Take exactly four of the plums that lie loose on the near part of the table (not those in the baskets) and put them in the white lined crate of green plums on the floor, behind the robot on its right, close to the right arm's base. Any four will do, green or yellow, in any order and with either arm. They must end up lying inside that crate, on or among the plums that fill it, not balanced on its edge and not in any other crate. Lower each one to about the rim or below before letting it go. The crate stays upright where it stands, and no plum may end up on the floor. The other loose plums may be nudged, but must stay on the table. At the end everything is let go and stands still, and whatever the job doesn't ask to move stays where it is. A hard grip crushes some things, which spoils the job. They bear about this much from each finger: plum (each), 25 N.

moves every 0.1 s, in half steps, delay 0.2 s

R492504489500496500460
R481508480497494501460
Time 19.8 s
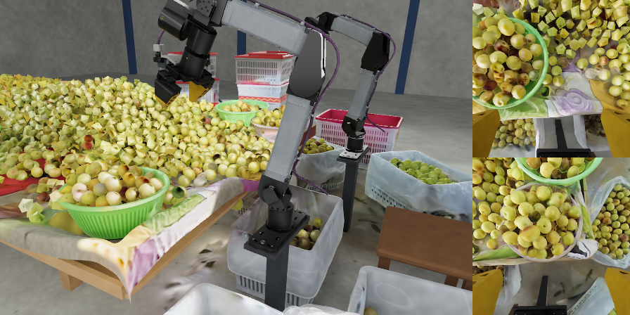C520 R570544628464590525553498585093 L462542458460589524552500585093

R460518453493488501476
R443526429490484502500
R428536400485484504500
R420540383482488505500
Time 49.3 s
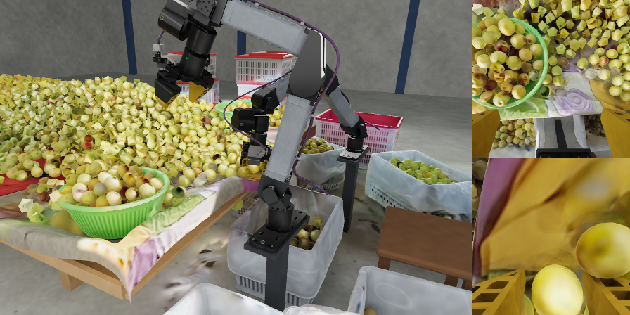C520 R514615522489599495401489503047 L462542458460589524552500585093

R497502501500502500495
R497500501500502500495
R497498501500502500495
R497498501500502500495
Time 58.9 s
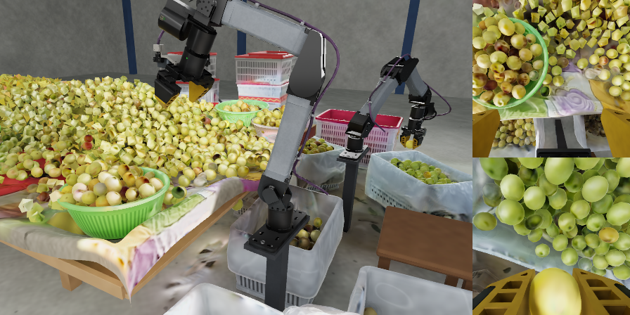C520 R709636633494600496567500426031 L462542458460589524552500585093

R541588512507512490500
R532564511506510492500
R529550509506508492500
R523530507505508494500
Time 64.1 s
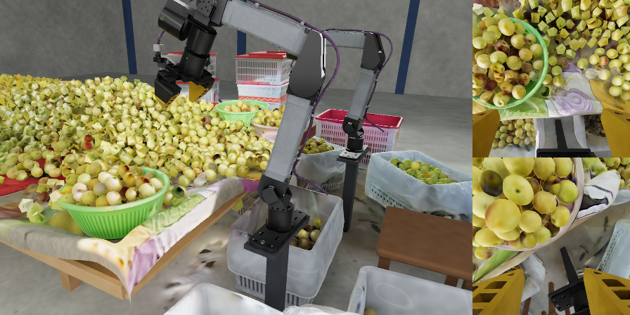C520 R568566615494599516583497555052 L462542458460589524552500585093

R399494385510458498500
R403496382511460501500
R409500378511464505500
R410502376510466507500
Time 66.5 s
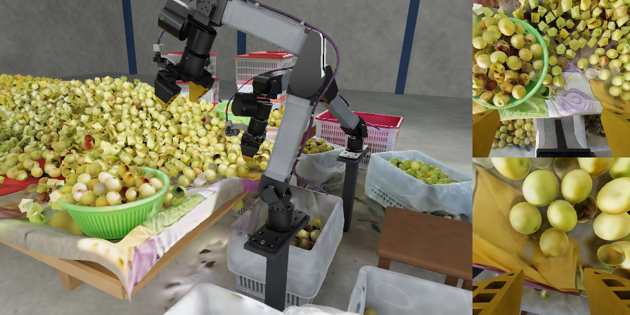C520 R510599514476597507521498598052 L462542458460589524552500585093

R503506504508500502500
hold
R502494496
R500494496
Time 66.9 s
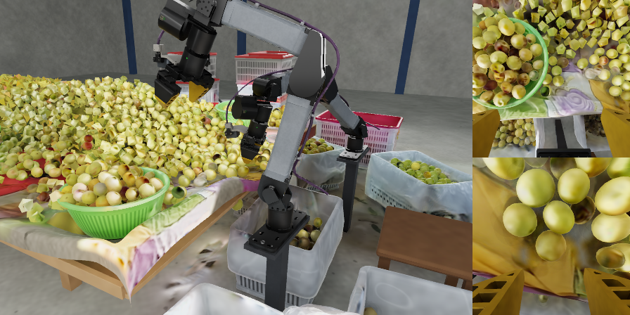C520 R510601515476596510522495597052 L462542458460589524552500585093

R499496497
R498496499
hold
hold
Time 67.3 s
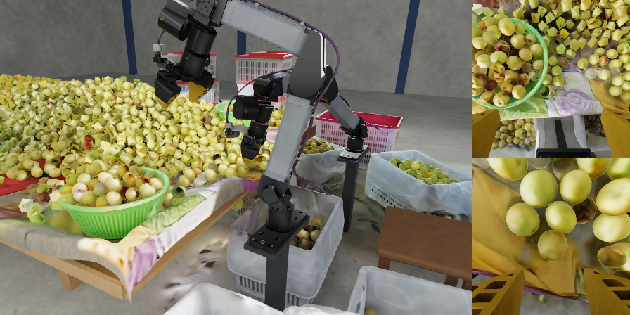C520 R510601514475596510522495598052 L462542458460589524552500585093

hold
hold
hold
hold
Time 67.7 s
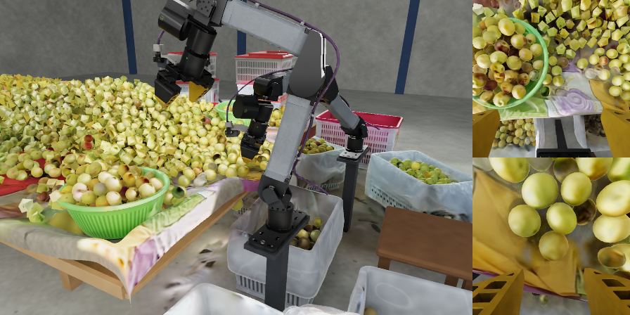C520 R509600514474596510522495598052 L462542458460589524552500585093

R501508503
R499514502
R496530503500498500500
R492546503500496500500
R489558504
R481554502
R478552501496496503500
R479554501
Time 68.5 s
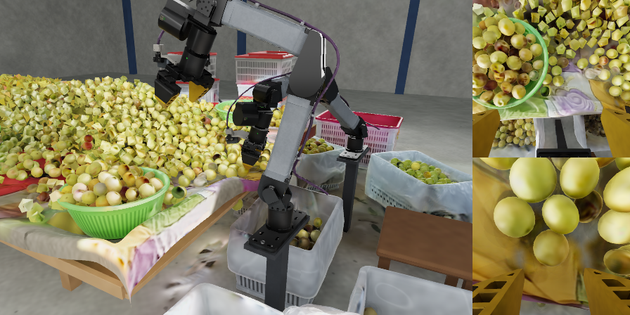C520 R510606515476596511521494597052 L462542458460589524552500585093

R480548504
R483542508
R484532510
R487526509
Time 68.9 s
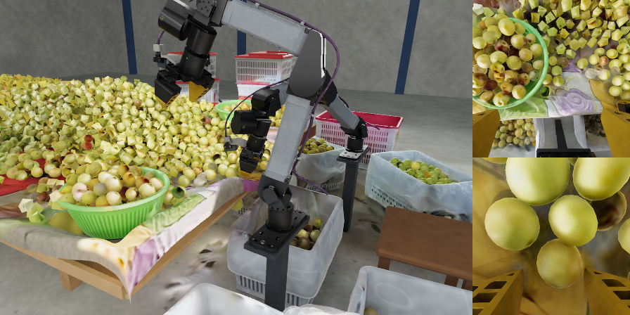C520 R508613514475596511521494598052 L462542458460589524552500585093

R491520509
R494518508
R493520510498498499495
R494518508498498499495
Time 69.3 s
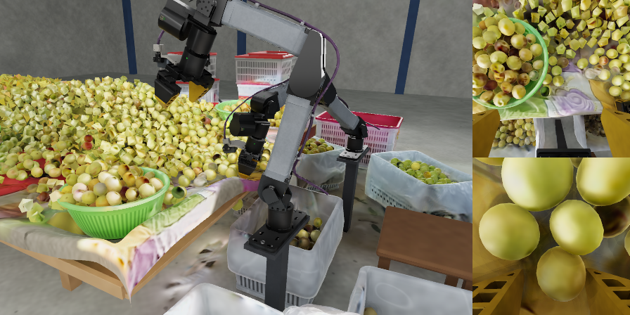C520 R507614514475596511521495598052 L462542458460589524552500585093

R496518509498498499495
R497518512501498498495
R497518512501498498495
R498518514501500498495
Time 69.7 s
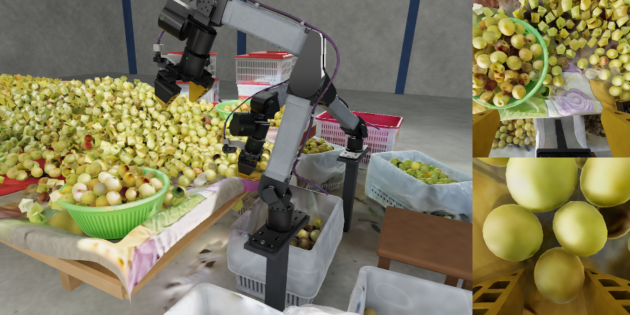C520 R507614513474596509520496598045 L462542458460589524552500585093

R500518515504500497495
R500516515504500497495
R500516518504500497495
R502516519504500495495
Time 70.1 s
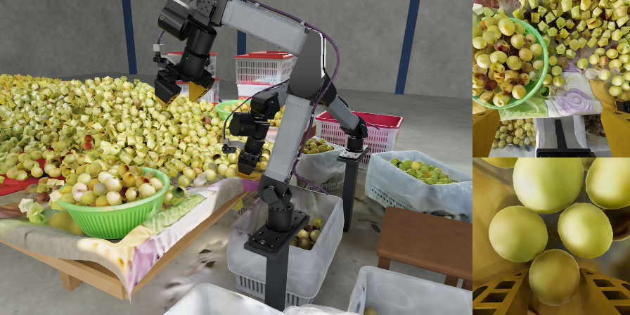C520 R506614513473596508520498598038 L462542458460589524552500585093

R502516519504502495495
R504516520504502495495
R504516520504502495495
R503516521504502495495
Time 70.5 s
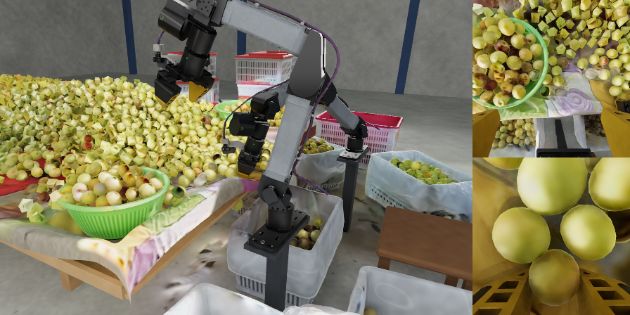C520 R506614512473596507519498598035 L462542458460589524552500585093

R503516521505502494508
R504516520505502494500
R506508520505502494500
R505502518504502495500
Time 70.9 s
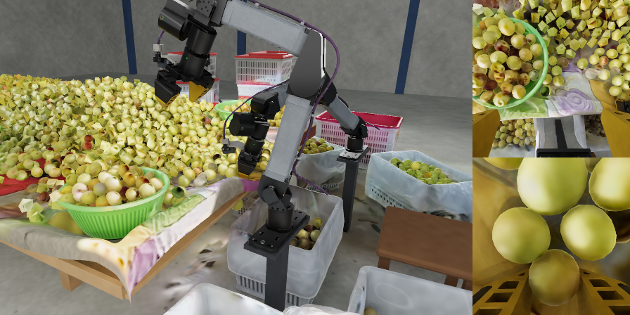C520 R506614512473596507519498598035 L462542458460589524552500585093

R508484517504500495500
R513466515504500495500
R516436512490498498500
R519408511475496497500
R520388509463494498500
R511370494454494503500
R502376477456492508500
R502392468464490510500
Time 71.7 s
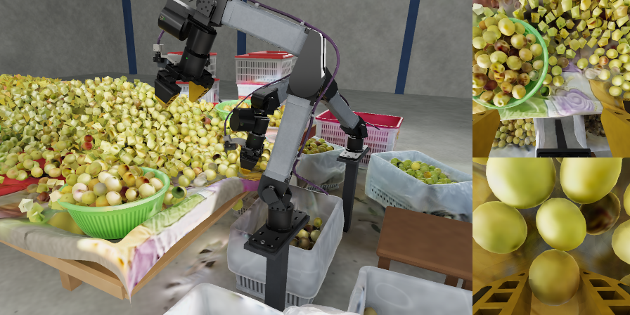C520 R509609518478597501521504598033 L462542458460589524552500585093

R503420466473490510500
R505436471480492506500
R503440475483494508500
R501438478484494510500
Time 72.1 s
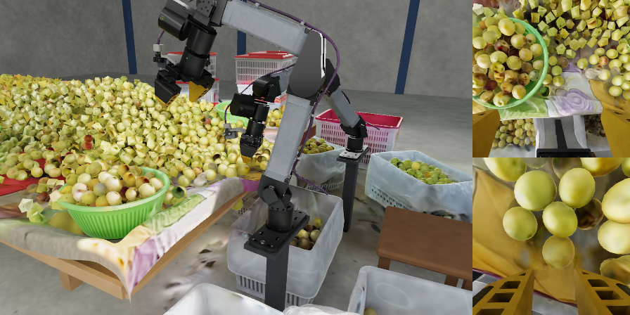C520 R509604516477597492520512597033 L462542458460589524552500585093

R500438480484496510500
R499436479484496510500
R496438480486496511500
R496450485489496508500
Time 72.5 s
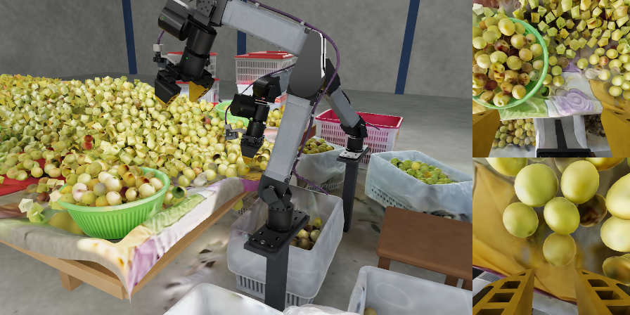C520 R509602516477597490519515597033 L462542458460589524552500585093

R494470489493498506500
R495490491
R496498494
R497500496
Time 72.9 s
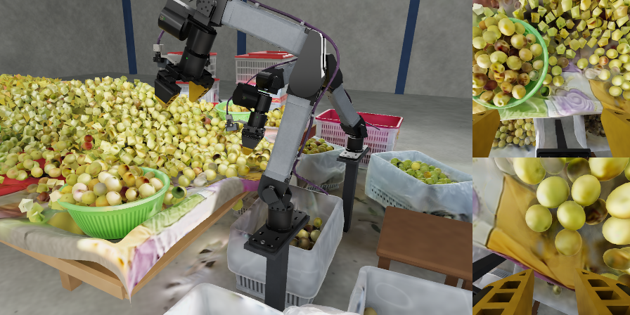C520 R509596514474595485517520596033 L462542458460589524552500585093

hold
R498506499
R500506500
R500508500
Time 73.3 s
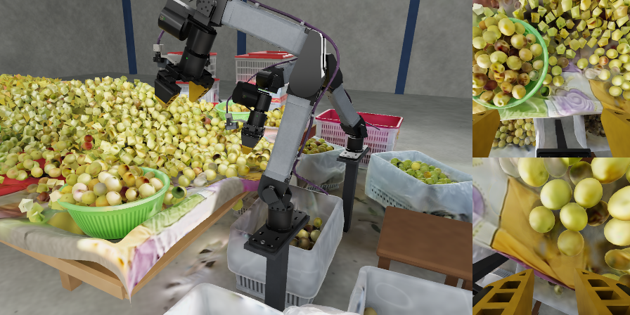C520 R508595514473595484517521596033 L462542458460589524552500585093

R499508502
R499508502
R499508502
R502508501
R502508501
R502508501
R501508503
R501508503
R501508503
R501516503505494498517
R502524505510488498517
R502544510523464498510
R500562513537444497500
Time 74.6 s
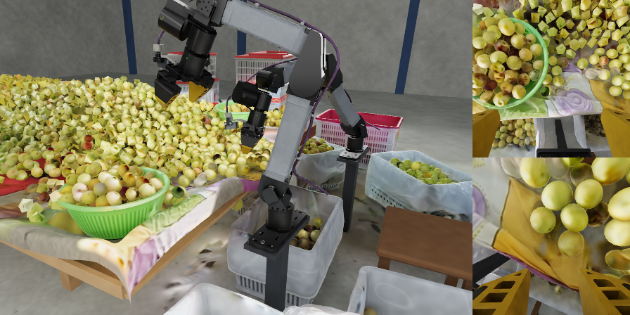C520 R508595514473595484516521597049 L462542458460589524552500585093

R498574519546430495500
R500576524552424493500
R505570522543442494500
R509564519531462495500
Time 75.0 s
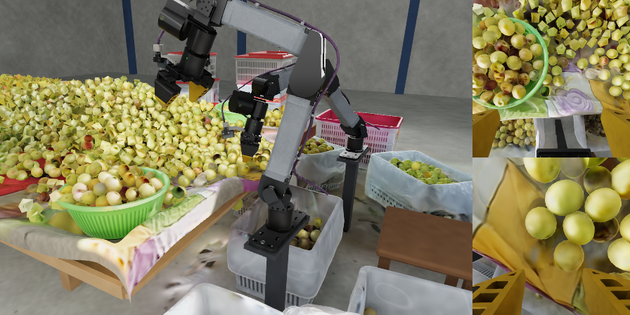C520 R506604514476597491489507599050 L462542458460589524552500585093

R508552517520480494500
R507550514515488496500
R507548512513492495500
R506544511511496496500
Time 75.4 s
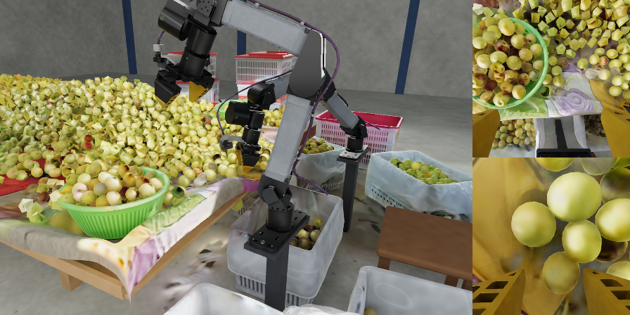C520 R505610516479598496474498597050 L462542458460589524552500585093

R506536511511498496500
R507532510510498498500
R507532510510498498495
R507528510510498498495
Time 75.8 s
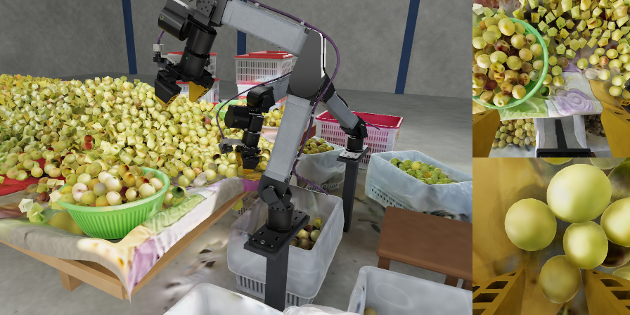C520 R505612516479598497473497596050 L462542458460589524552500585093

R507528510508498497495
R508528511508498497495
R509526509508498497495
R506518505505498498495
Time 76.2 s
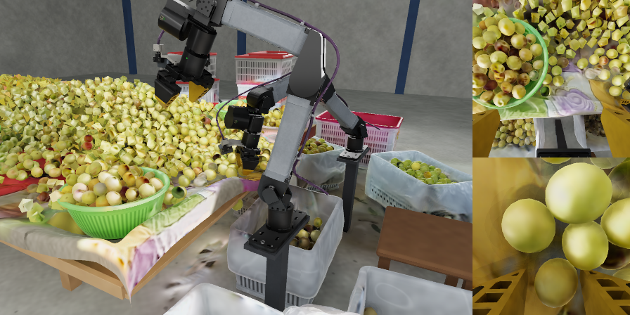C520 R506613516479598498473496596043 L462542458460589524552500585093

R502506501503498499495
R503502499501500498495
R503500499501500498495
R503500499501500498495
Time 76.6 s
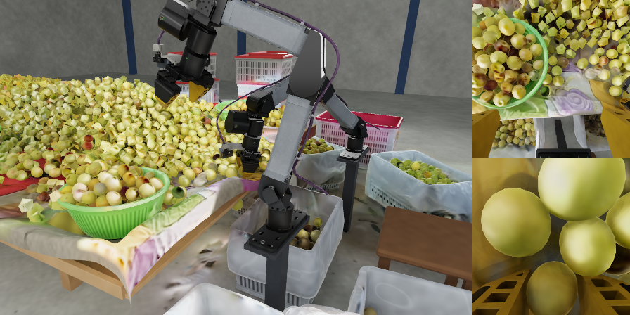C520 R506616517480598500473494596036 L462542458460589524552500585093

R503498499501500498495
R503498499500500500495
R501496498498500499495
R501496498498500499495
